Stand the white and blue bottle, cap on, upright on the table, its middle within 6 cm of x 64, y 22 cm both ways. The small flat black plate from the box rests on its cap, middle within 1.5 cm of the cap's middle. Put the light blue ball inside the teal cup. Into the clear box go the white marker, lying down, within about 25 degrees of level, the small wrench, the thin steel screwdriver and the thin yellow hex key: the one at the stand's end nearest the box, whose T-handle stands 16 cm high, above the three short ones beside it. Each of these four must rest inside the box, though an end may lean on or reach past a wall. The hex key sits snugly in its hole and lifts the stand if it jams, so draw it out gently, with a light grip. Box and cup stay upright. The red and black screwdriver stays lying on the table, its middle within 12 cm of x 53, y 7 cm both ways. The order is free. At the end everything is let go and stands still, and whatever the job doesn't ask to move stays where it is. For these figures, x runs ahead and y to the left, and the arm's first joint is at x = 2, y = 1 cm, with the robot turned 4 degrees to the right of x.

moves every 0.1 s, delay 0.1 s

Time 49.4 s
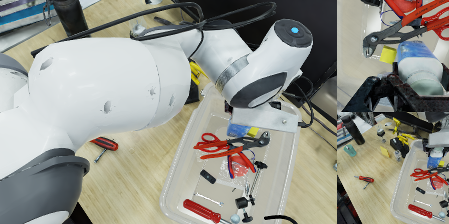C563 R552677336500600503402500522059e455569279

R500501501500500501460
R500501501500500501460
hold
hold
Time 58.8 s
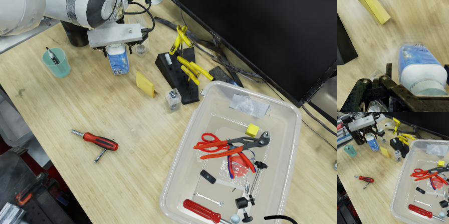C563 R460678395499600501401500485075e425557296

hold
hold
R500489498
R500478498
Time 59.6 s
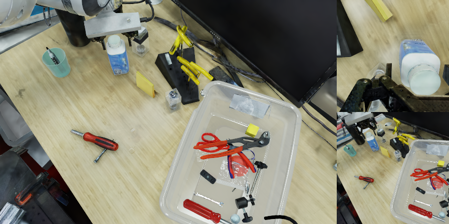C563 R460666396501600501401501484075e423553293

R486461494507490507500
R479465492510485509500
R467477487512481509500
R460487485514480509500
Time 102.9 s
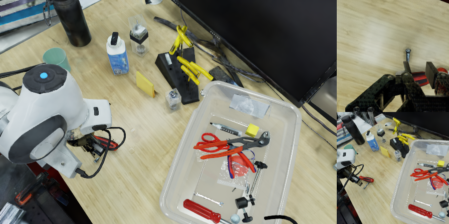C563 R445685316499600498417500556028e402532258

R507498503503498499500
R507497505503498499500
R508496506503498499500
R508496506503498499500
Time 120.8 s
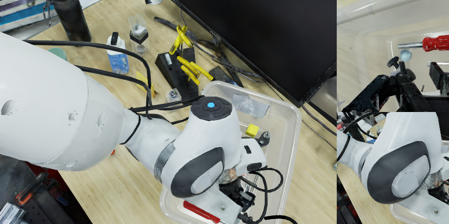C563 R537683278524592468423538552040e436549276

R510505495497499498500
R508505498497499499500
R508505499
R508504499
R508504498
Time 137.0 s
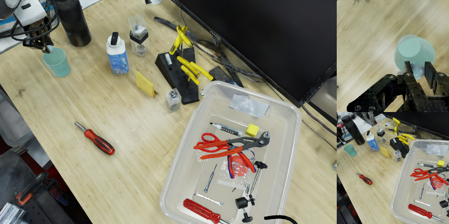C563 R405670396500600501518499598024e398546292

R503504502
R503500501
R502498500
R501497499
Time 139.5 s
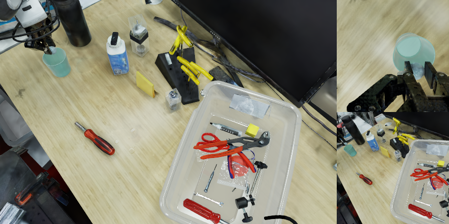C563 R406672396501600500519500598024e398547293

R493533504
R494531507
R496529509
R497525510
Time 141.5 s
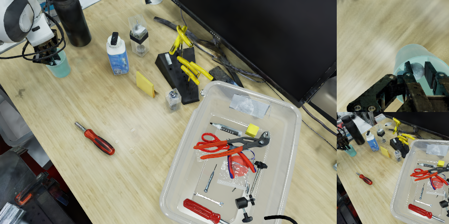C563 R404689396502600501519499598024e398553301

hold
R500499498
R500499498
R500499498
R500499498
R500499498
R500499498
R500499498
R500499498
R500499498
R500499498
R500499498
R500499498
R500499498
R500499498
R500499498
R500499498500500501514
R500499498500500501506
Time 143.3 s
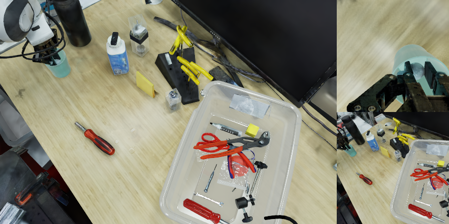C563 R404689397501600501519499598024e398553301

R500499498500500500506
hold
hold
hold
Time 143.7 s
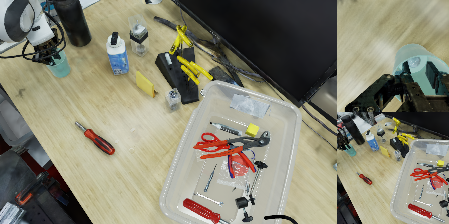C563 R404689396501600501520499598030e398553301

hold
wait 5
R501492501
R501483501
R501474500
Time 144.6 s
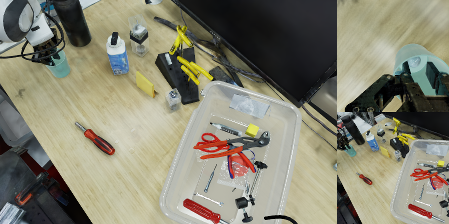C563 R404688396501600501520499598030e398553300

R501469500
R501467499
R501467498
R504465493
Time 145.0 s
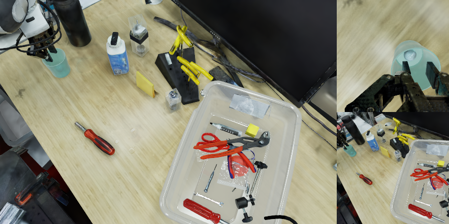C563 R404679396501600501520499598030e398549296

R508462489499501500500
R516468477499502500500
R523475468500503500500
R528483460500503500500
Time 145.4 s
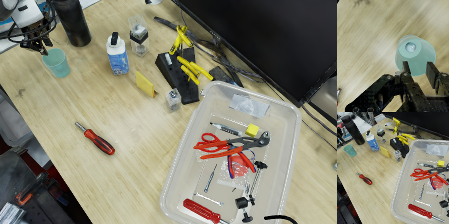C563 R406668392501600501521499598030e398544289

R522490468
R522496467500505500500
R522501466501508500500
R525505463501510500500
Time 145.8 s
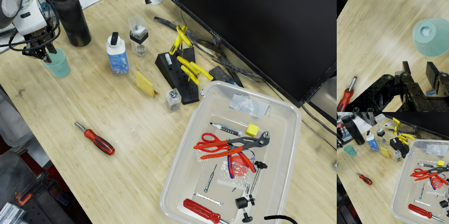C563 R412666383501600499524501597030e399540282

R521504472502509500500
R521505472503510500500
R522506471503511499500
R524509467503512499500
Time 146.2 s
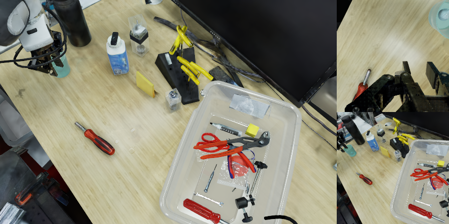C563 R417668372501600498531502595030e400537276

R520506475503510499500
R522507474503509499500
R523508472503510499500
R527510468503511499500
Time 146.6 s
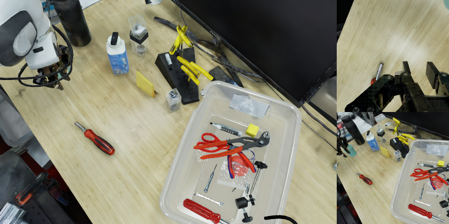C563 R423672363500600498539502592030e401536271

R522507475503509499500
R523507474503509499500
R523507473503510499500
R527509469503511499500
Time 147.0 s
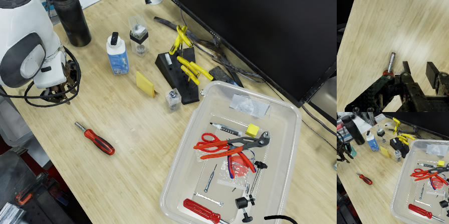C563 R428675353500600498546502589030e402535268

R522507477503509498500
R523507475503510498500
R524507474503510498500
R526508472503511498500
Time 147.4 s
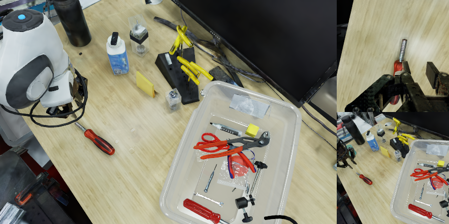C563 R434679343500600498553502585030e403534264

R522505479503509498500
R520503482503507498500
R518502486503505498500
R518502487502503498500
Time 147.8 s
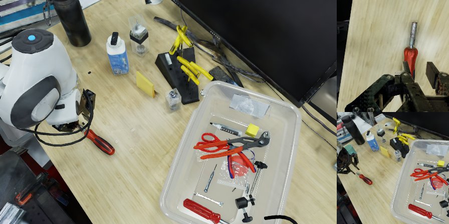C563 R438682335499600498559502581030e404534262

R518501488502502498500
R516500492502502498500
R515499494503501498500
R514499495503501498500
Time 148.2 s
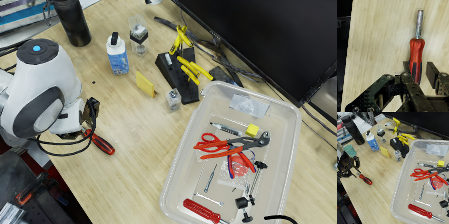C563 R441683330499600498562502579030e404533261

R514499495503500498500
R514499495503500498500
R515499496503500498500
R514498497502500498500
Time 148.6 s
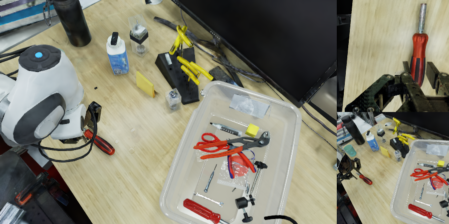C563 R442684328499600498563502578030e405533260

R513497499502499498500
R511497502502499498500
R510496503503499498500
R510496503503499498500
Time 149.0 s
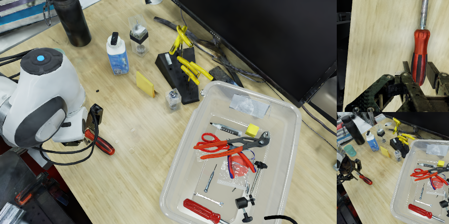C563 R443684326500600498563502578030e405533260

R510496503502499498500
R508497502
R505498502
R503499502
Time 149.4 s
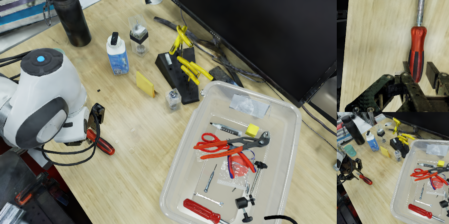C563 R445683327501600500563500578030e405533260

hold
hold
hold
R501510502500500500517
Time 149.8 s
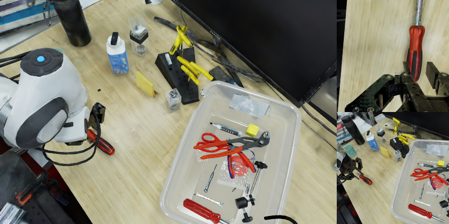C563 R445683327501600500562499578030e405533260

R501519504500500500517
R501528505500501500514
R500533504499501501505
R498531504
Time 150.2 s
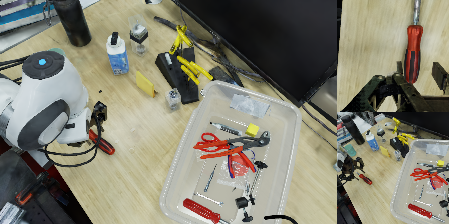C563 R446687327502600501562498578047e406534263

R497529505
R497525507
R498522507
R498520507
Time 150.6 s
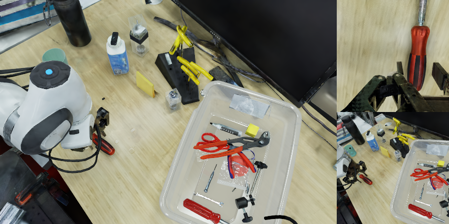C563 R446692327502600501562498578047e408536269

R498517506
R498516506
R499516506
R499517505
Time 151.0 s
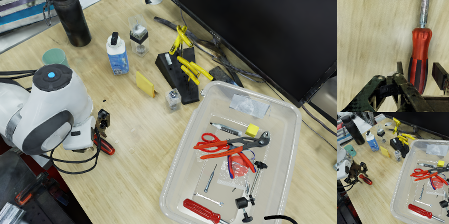C563 R446695327502600501562498578047e409537273

R499515505
R499512505
R499510505
R499508505
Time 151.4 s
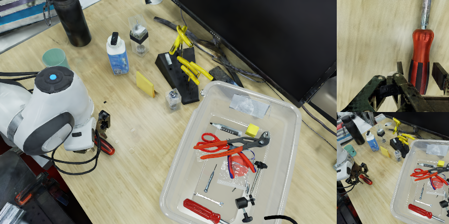C563 R446697327502600500562499579047e409538275

R499508504
R499507504
R499507504
R500505503
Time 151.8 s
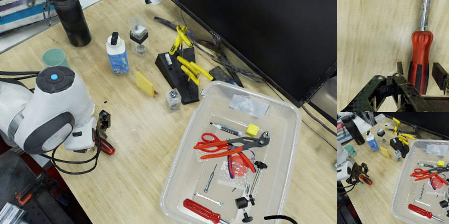C563 R446698328501600500562499578047e409539276

R500503502
hold
hold
hold
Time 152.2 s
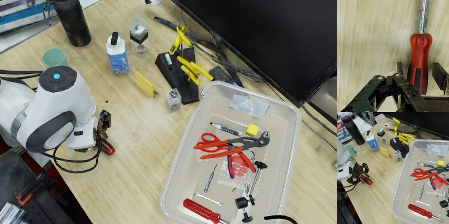C563 R446699329501600500563500578047e410540278

hold
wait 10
R499499498
R499500498
R499500498
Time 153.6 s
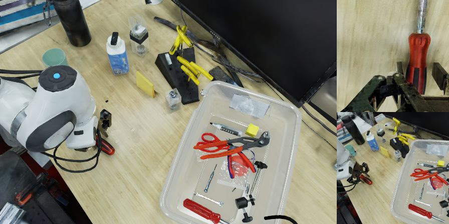C563 R446699329501600500563499578047e410540278

R499500498
hold
hold
hold
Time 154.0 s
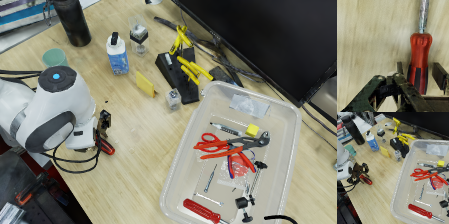C563 R446699329501600500563499578047e410539278

hold
hold
R500500500500500500460
R500500500500500500460
R500500500500500500460
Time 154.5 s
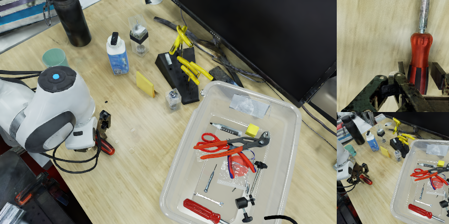C563 R446699329501600500563499578034e410539278

R500500500500500500465
R500500500500500500469
R500500500500500500470
R500500500500500500470
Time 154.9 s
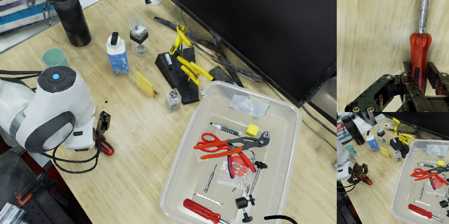C563 R446699329501600500563499578030e410539277

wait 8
R503491502
R505481504
R515480514
R523481523
R524486525
R526494526
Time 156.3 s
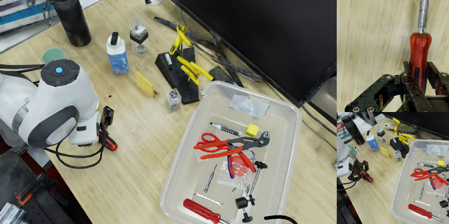C563 R449694332501600502563498578030e409538275

R525500523
R524505520
R521509517497500500490
R516514513497500500490
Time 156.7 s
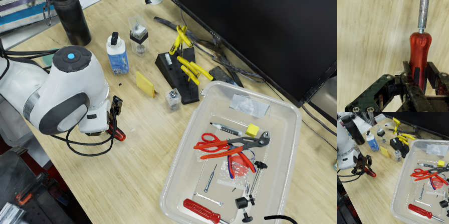C563 R456691338502600503563497578030e411539276

R512517509497500500490
R508519507
R507518507
R506515507
